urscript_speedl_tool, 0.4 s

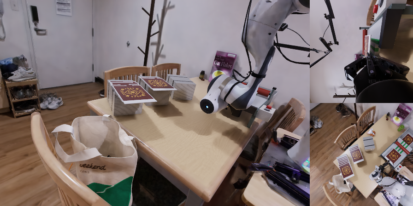R 515 280 875, 71 0 70, 0 100 0, 4. Camera 439, 7 42 90, 99 -15 0

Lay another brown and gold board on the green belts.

speedl(in_tool([-0.001, 0.037, 0.027, 0.00, -0.01, 0.00]), a=5)
rq_move(255)
